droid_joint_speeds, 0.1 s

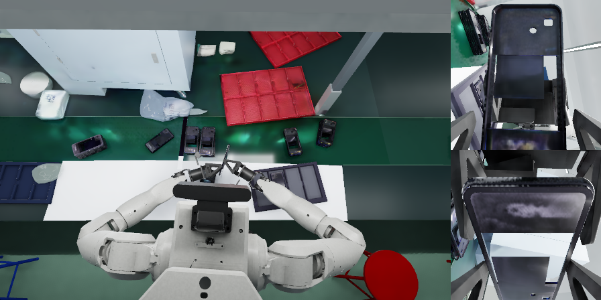R joints -13 -50 60 102 70 3 -29, 442 -26 163, 47 88 6, -26 8 96, 73. L joints 4 43 -49 -99 100 18 34, 415 3 154, 34 -93 13, -25 4 97, 89. Camera 21 -26 1413, 36 1 -93, 6 -100 2

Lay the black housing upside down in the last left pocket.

[0.00, 0.00, 0.00, 0.00, 0.00, 0.00, 0.00, 0.29, -0.01, 0.04, 0.01, 0.00, 0.00, 0.00, 0.00, 0.00]
